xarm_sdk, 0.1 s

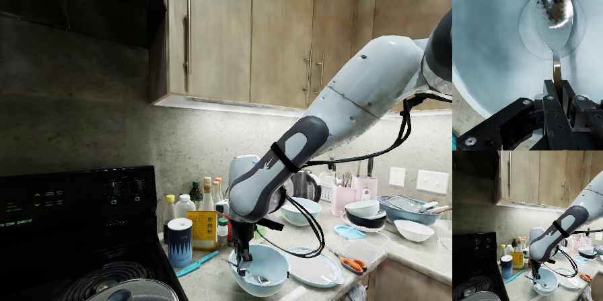R 611 191 59, 0 0 -100, -95 30 0, 11. Camera 165 480 469, 88 -46 -9, -46 -89 2
arm.set_servo_cartesian([611.2, 191.0, 58.8, -179.9, -0.1, -107.5])
arm.set_gripper_position(104)

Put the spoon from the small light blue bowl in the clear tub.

arm.set_servo_cartesian([609.9, 190.7, 62.7, -179.9, -0.1, -107.6])
arm.set_gripper_position(0)
